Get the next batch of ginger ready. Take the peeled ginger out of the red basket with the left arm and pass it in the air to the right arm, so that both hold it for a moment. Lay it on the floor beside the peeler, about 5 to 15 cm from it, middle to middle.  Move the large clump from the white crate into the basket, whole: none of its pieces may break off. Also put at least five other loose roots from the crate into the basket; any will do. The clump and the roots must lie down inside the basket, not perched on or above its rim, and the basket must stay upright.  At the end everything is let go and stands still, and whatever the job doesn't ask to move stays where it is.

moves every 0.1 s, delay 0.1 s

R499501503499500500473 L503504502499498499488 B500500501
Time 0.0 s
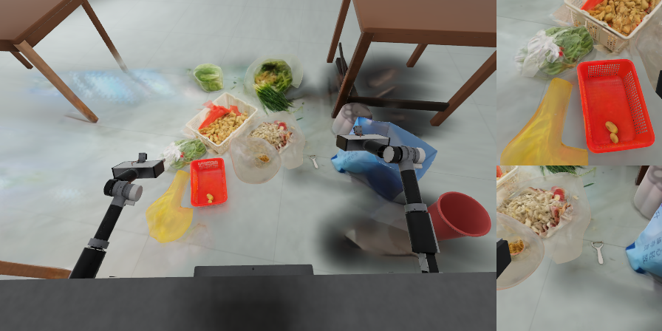C558 R598679400498564577600501502082e607646255 L392691380498565576600500502082e391649234 E500558

R501501507499500500473 L507510503497497498488
R500503515499500500491 L514517507494494495500
R499506522498501500500 L520524510492490493500
R497508530496501500500 L527531515489486490500
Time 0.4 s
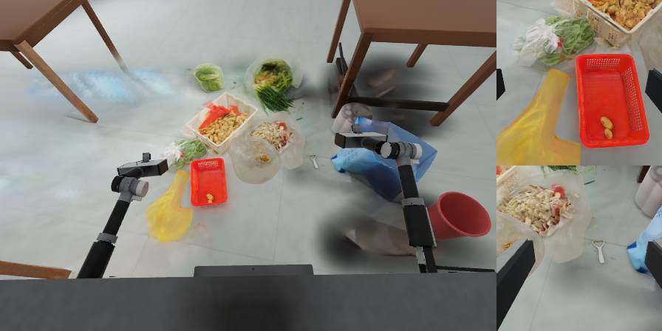C558 R597682405499566575600500502056e606644262 L396698383495571571599495512071e399649242 E500558

R495510536495500500500 L533536518487484488500
R494510541495500500500 L534538520487483488500e526488549
R494512544494500500500 L536539520487483487500e515484553
R494511543495500501500 L534537520487484488500
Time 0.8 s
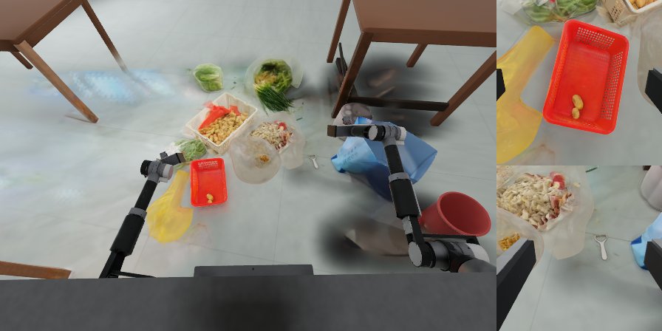C558 R594689421499574567600500502055e602637280 L409715390494584554590481540071e413644261 E500558

R495509540496501501500 L534536520487484488500
R496508533496501500500 L530530518489486490500e503473555
R497504527497500500500 L524524514491489492500e494472550
R499503518 L513516509494493496500
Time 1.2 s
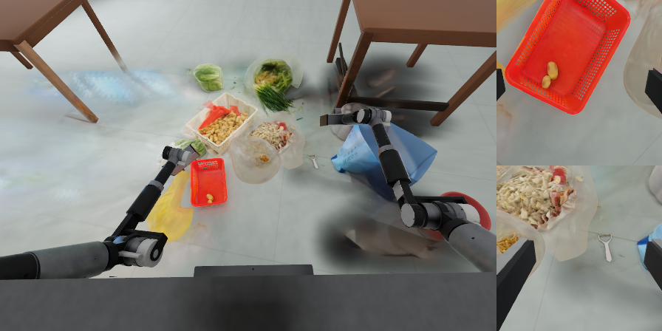C558 R591693433499578563600500502055e598627296 L421728396498592539576476561071e416635280 E500558

R501499511499501500500 L508510505495497498500
R502499506 L506502505
R502498503 L502500501
R503498502
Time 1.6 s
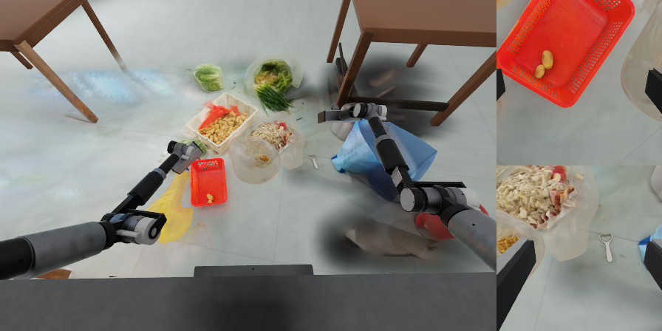C558 R590694437499579561600500502055e597621302 L423731399499594535571476566071e415629290 E500558

R503499501 L502501499
R503499501 L502501499
R503499501 L501501498
R502499501
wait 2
R497500497500499500500 L497500494500499500500 B505500498
R492500494 L494500487 B510500495
R491500493500499500500 L493501485501499500500 B515500492
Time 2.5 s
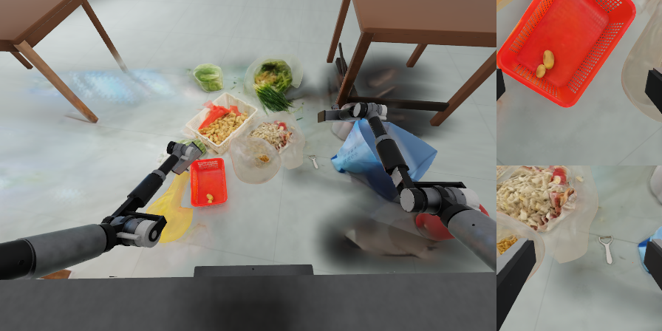C558 R590693437499579562600500502055e597622302 L422731398499594534571477567071e415630288 E500558

R490501492500498500500 L492502484500498500500 B518501491
R490501492 L492502483 B519501490
R491500493 L493501484 B520501490
R490500493500498500500 L493501483500499500500 B520501490
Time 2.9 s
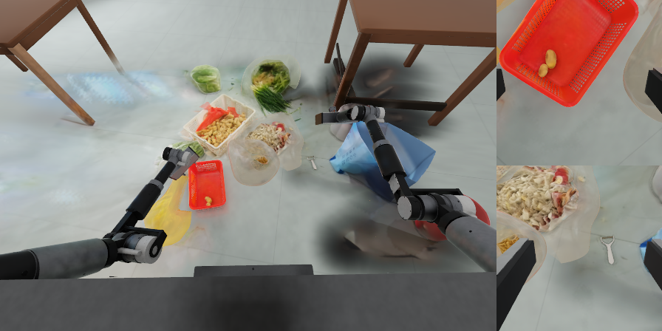C559 R587694429498579562600500503055e596627294 L420732387498594535570477568071e416637275 E500558

R490501492 L493501484 B520501490
R490501492 L493502483500498500500 B520501490
R490500492500499501500 L493502483 B520501490
R491500492500498501500 L493501484 B520501490
